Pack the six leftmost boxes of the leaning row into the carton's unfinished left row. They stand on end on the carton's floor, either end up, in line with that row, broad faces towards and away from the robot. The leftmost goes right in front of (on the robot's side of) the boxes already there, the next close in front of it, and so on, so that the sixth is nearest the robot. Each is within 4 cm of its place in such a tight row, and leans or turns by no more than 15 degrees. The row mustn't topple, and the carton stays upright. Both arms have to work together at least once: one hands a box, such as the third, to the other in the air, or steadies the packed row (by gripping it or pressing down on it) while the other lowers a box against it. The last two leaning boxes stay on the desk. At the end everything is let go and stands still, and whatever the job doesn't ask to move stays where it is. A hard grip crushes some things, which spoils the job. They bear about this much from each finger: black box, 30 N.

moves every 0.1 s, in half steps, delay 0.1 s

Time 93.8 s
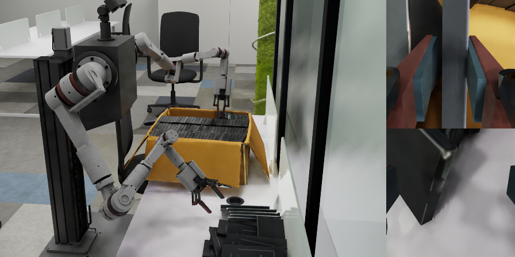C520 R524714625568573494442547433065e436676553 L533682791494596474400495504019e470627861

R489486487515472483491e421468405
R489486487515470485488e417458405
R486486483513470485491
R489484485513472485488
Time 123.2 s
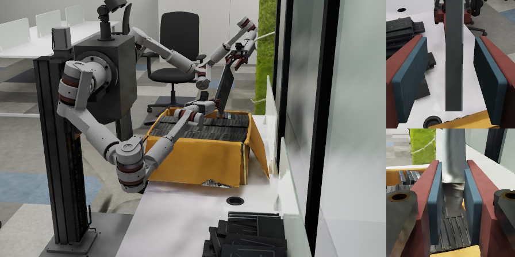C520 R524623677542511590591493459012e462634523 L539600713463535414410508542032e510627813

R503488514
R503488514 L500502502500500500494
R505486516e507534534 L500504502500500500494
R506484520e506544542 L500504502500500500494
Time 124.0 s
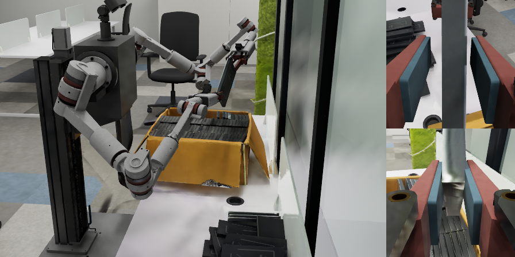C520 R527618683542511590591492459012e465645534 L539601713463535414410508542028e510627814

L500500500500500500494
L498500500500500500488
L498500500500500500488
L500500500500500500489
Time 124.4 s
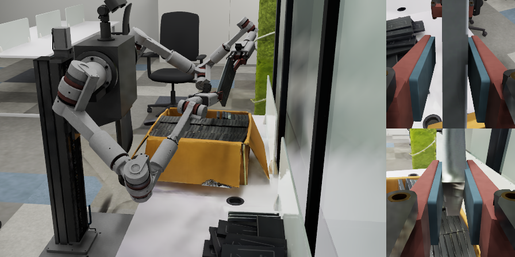C520 R526619683542511590591494459012e464648536 L539601714463535414410508542016e510627814

L500500500500500500492
L500500500500500500494
L500500500500500500495
hold
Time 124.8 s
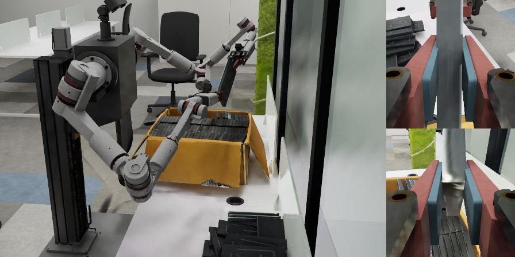C520 R527619683542511590591493458012e464648536 L539601714463535414410507542013e510627814

hold
R500500500500500500522 L500500500500500500504
R500500500500500500522
R500500500500500502516
hold
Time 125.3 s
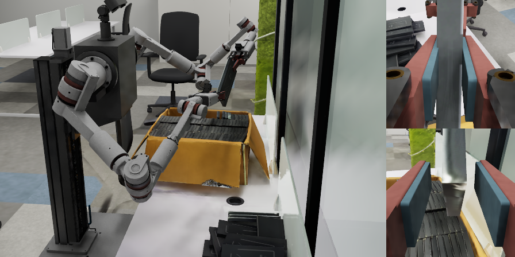C520 R527619683542511590591493459031e464648536 L539601714463535414410508542013e510627814

hold
hold
hold
R493480493500500500540 L510478525
R487458487500500500540 L521458550
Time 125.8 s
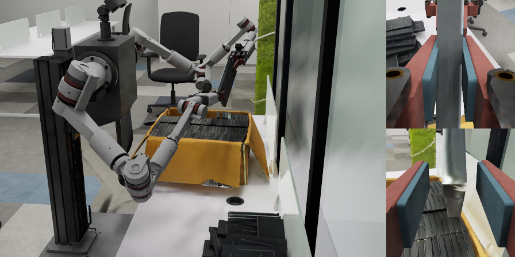C520 R526617683542511590591494459043e464648537 L539600716462536415410507543013e510626814

R491468493500500498534e501510512 L515468533
R498490498500500498516e495520514 L505490508
R498500502502500502505
hold
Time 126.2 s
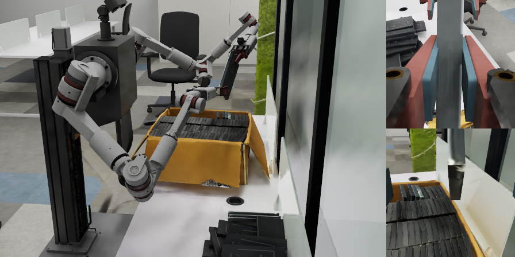C520 R525613682542511590591493459076e465648538 L542596720463535414410508542013e510622817

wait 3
L496512520506498499500e493500515
L483544576522492498500e475504552
L465580644544484496500e448504597
L447604697562476494500e425496627
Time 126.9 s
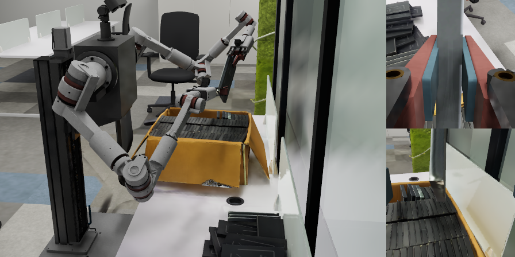C520 R525613682542511590591493459076e465648538 L537605735468550420408502538013e504622827

L430610729574470493500e406484639
L421596734580468495500e397470632
L417572716576468495500e402458611
L427544675562472496500e417460584
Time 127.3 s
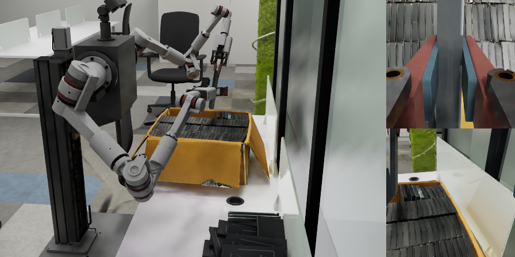C520 R525613682542511590591493459076e465648538 L523624778483584449402491517013e489619849

L453522609540482498500e448472549
L484506542516494499500e480488518
L497500506
hold
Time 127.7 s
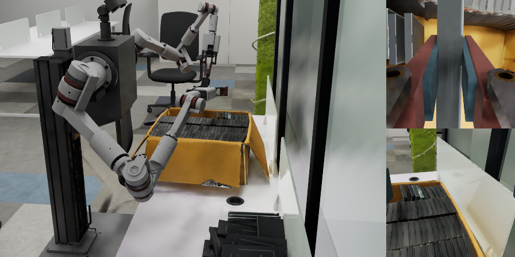C520 R525613682542511590591493459076e465648538 L515628797489595470401490504013e479615859

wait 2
L506514497e498510498
L517550490498500500500e491534495
L529598483496498500500e481564490
L530638479e469586485
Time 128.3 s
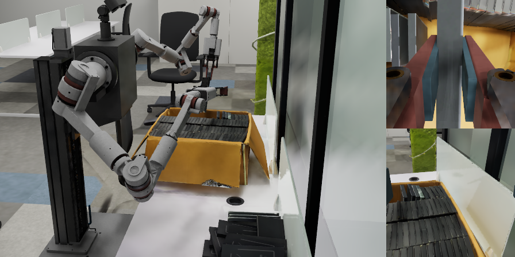C520 R525613682542511590591493459076e465648538 L518635796490594469401491504013e477619858

L522660482e456596484
L511666489500502500500e444594483
L497656494e436586486
L488628499502500500500e443566489
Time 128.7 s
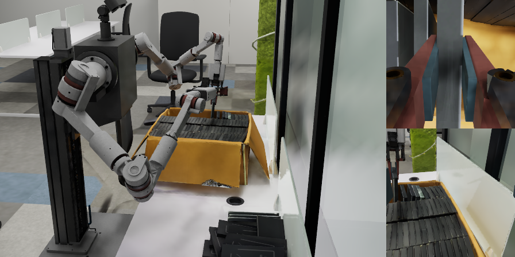C520 R525613682542511590591493459076e465648538 L524671793491594468400492504013e468638855

L488580501e461540493
L492530501e486514497
L498506500
hold
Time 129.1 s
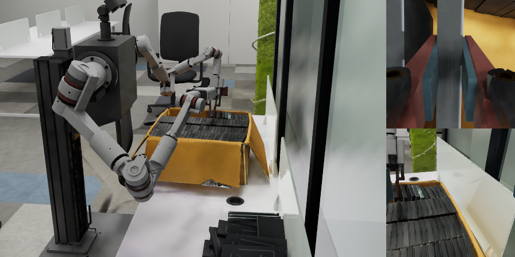C520 R525613682542511590591493459076e465648538 L522682793491595469400492504013e461645854

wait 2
L508500499502500498500e504500498
L524504498502500496500e511500493
L528504496499502494500e511502493
L516502499e506500497
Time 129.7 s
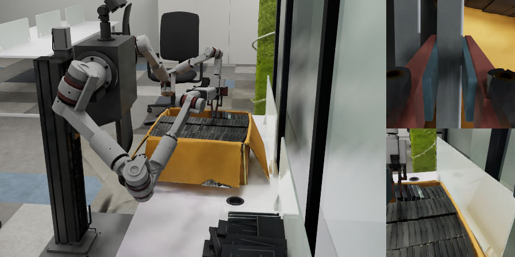C520 R525613682542511590591493459076e465648538 L525682793493595469400494504013e462645853

hold
hold
hold
hold
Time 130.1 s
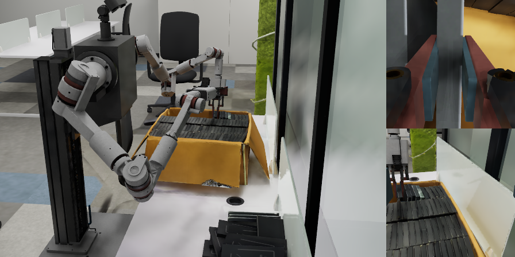C520 R525613682542511590591493459076e465649538 L526682792494595469400495505013e463645853

L500502500
hold
Re490530523 L498502498
Re489538531 L500504500
L500506500
L500506500
L500500500
